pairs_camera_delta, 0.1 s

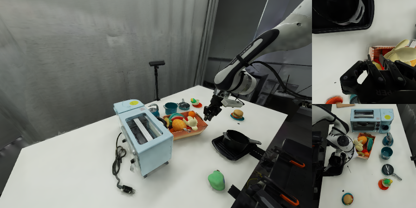R 344 100 713, -25 88 41, -91 -7 -40, 33. Camera 587, -2 -86 -51

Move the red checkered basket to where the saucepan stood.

position x=-16 y=+40 z=+29 rotation rx=+0.0 ry=+1.4 rz=+0.9
